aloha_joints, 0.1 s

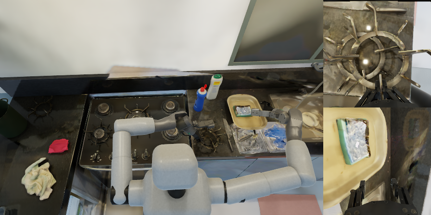R joints -58 101 41 -63 12 -21 31, 542 -586 152, 73 8 -68, 69 -1 73, 51. L joints -94 5 102 -85 -97 49 -3, 367 -187 75, 2 -51 -86, -98 -18 8, 4. Camera -156 37 1229, 55 2 -83, -1 -100 -2
[-1.632, 0.079, 1.773, -1.478, -1.694, 0.855, -0.051, 0.06, -1.009, 1.760, 0.720, -1.099, 0.207, -0.373, 0.539, 0.71]

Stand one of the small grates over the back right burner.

[-1.638, 0.103, 1.758, -1.517, -1.699, 0.845, -0.026, 0.00, -1.009, 1.760, 0.720, -1.099, 0.207, -0.373, 0.539, 0.71]
